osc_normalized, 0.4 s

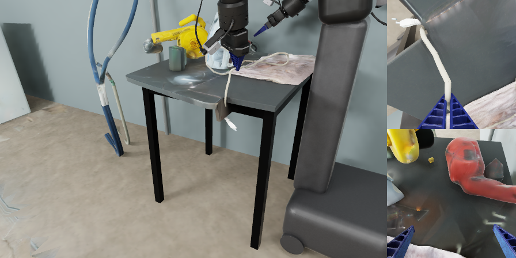R 334 -212 126, 79 13 -60, 15 -99 -2, 103. L 215 277 90, 7 -28 -96, 85 -49 20, 7. Camera -182 1142 357, 49 -73 -47, -84 -55 -3

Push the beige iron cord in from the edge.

[0.000, 0.000, 0.000, 0.000, 0.000, 0.000, -1.00, 0.070, -0.050, 0.082, 0.030, -0.028, -0.087, 1.00]
